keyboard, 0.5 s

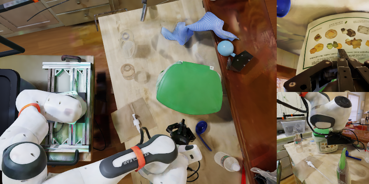R 198 979 -55, 27 73 63, -92 0 40, 0. Camera 1139, 0 100 8, 100 0 0

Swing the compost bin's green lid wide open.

> d1 r5 w32 i10 l4
